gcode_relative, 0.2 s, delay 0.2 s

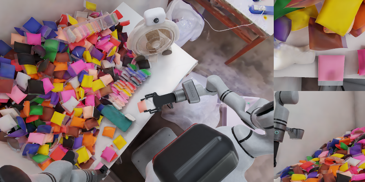R 257 -66 127, 38 93 -4, 93 -38 0, 48. L 131 259 82, -24 -6 -97, 23 -97 0, 0. Camera 180 42 849, 21 -16 -97, -61 -79 0

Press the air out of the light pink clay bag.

T1 G91 G1 X0.0 Y0.0 Z0.0 A0.0 B0.0 C0.0 S27.6
T2 G91 G1 X-0.4 Y1.8 Z0.1
